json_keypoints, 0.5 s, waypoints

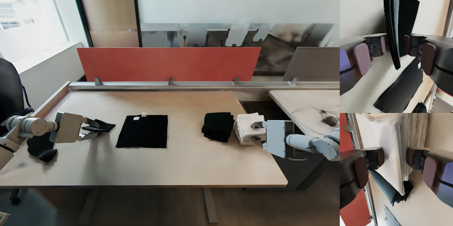R 731 -483 106, 78 -1 -63, -63 3 -78, 55. L 825 490 39, 67 -24 -70, 66 -24 71, 39. Base. Camera 56 2 766, 79 0 -61, 0 -100 0
{"right": {"points": [637.8, -481.8, 181.0, 754.9, -484.4, 135.2, 707.8, -482.3, 76.5]}, "left": {"points": [745.1, 518.7, 123.2, 844.9, 482.7, 59.7, 805.5, 497.1, 17.5]}, "base": [0.0, 0.0, 0.000]}

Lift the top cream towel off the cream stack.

{"right": {"points": [629.8, -475.3, 185.5, 739.6, -475.8, 127.6, 696.5, -474.8, 80.8]}, "left": {"points": [696.6, 537.5, 160.2, 800.0, 499.9, 100.5, 752.2, 517.0, 49.9]}, "base": [-0.7, 0.0, 0.000]}
